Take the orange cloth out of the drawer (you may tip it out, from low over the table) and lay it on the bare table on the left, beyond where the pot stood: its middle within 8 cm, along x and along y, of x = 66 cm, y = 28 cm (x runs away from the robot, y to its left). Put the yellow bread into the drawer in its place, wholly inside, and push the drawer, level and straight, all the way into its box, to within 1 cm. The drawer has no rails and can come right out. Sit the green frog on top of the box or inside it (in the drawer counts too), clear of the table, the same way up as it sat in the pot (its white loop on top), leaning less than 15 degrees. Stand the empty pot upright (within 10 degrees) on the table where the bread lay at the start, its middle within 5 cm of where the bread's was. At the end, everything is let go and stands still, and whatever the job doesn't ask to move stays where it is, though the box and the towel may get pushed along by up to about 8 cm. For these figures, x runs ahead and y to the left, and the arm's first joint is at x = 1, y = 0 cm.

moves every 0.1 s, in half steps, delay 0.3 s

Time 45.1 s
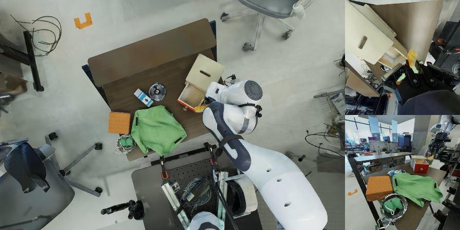C586 R531752277476597495529502404027e559623181

R469490554516504465490
R470500557516502465490
R480528550514502471490
R486554543511504481490
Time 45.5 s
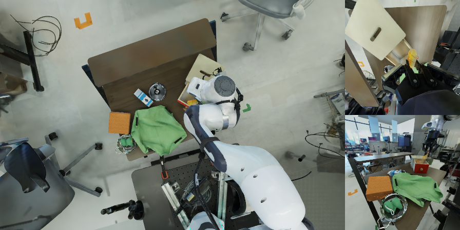C586 R524750283492600501531503405027e551623184

R495580536508504489490
R505594533506504495490
R506590530505504497490
R504578530505504497490
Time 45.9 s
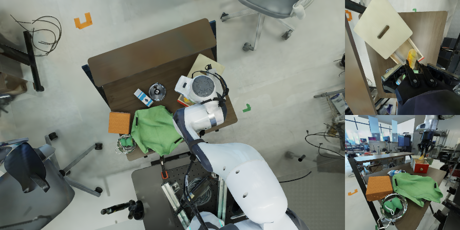C586 R522756287503600505531503405027e546626188

R500562527505504497490
R496552524507502496490
R495542522507502496490
R496538520507502496490
